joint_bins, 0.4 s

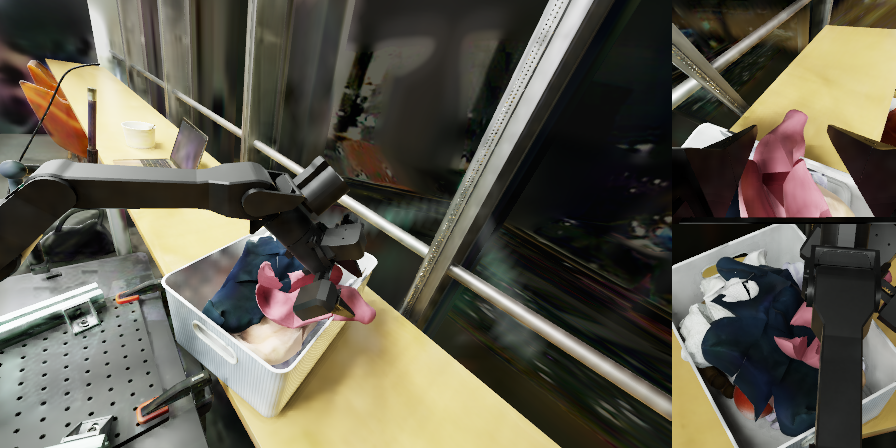R joints -12 130 130 -43 20 31, 579 -185 229, 60 -48 -64, -72 -67 -17, 82. Camera 292 -401 545, 61 63 -48, 78 -58 22

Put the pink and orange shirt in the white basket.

125 143 130 136 127 127 238
